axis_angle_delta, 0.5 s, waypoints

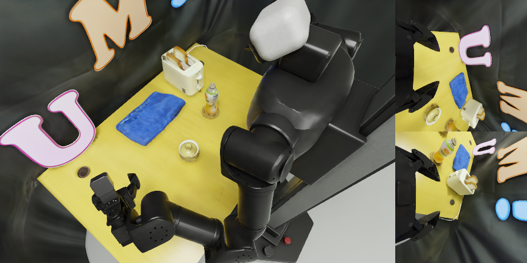R 375 -452 243, 76 30 -58, 36 -93 -1, 92. L 370 434 233, 74 -32 -59, -39 -92 2, 92. Camera -25 477 1010, 31 -41 -86, -80 -60 0

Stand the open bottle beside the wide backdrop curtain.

right position: -0.3 7.2 -3.7; rotation: -0.34 -0.07 0.94 14.3
